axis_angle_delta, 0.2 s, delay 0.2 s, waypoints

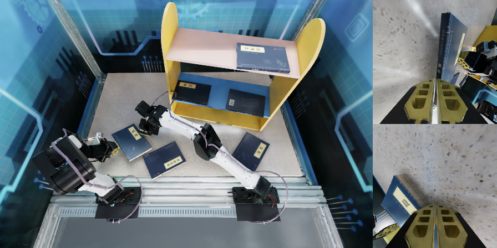R 313 233 12, 1 49 -87, -11 -87 -49, 0. L 212 346 47, 40 -56 -72, 49 -54 69, 4. Camera -113 1 849, 50 0 -86, 0 -100 -1

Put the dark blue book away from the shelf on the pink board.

right position: -1.5 1.4 0.2; rotation: 0.63 0.18 0.76 3.4
left position: 1.6 -1.0 3.6; rotation: -0.63 -0.74 0.24 13.4; gripper: 1.6
